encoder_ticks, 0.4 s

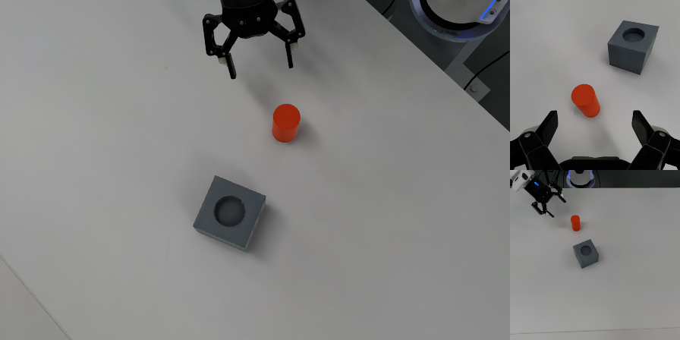R joints 4 -7 -32 -137 53 118 -110, 489 -69 138, 32 67 -67, 81 -56 -17, 86. Camera 732 187 984, -15 -17 -97, -74 67 0
2097,1964,1688,493,2647,3388,791,86

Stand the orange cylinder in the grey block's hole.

2091,2057,1641,515,2722,3269,581,86
